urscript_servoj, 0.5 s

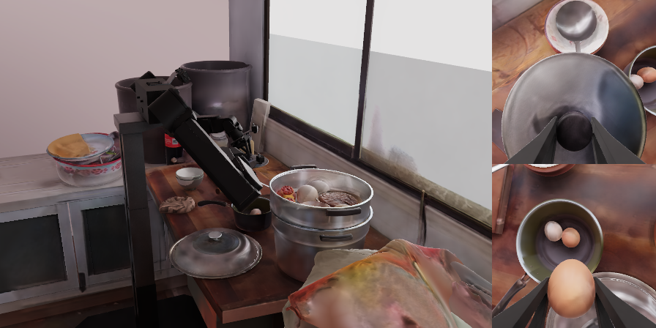R joints -36 39 79 -129 -49 -72 59, 321 -127 197, 41 20 -89, 21 -97 -13, 44. L joints 34 -41 -51 112 49 18 -69, 431 153 238, 44 -30 -85, -57 -82 -1, 34. Camera -326 -1710 923, 35 87 -34, 93 -37 0
servoj([-0.6345, 0.6850, 1.3793, -2.2596, -0.8617, -1.2510, 1.0368]) # right
rq_move(143) # right
servoj([0.6015, -0.7177, -0.8853, 1.9474, 0.8496, 0.3078, -1.1971]) # left
rq_move(167) # left

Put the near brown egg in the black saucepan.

servoj([-0.4273, 0.5539, 1.1786, -2.1128, -0.9661, -1.1770, 0.8646]) # right
rq_move(154) # right
servoj([0.5972, -0.7149, -0.8874, 1.9494, 0.8455, 0.3128, -1.1955]) # left
rq_move(179) # left
